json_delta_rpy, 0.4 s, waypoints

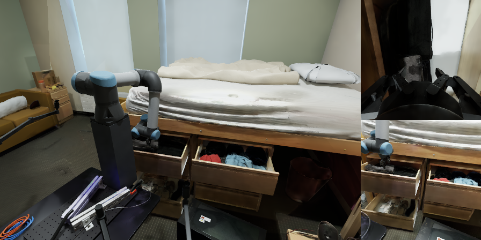R 513 129 -464, 30 7 -95, -92 -22 -31, 85. Camera -632 -750 413, 80 42 -42, 46 -89 0

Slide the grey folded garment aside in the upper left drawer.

{"arm": {"position": {"x": 32.5, "y": 15.7, "z": -67.4}, "rotation": {"roll": 0.1, "pitch": 0.4, "yaw": -1.2}}}
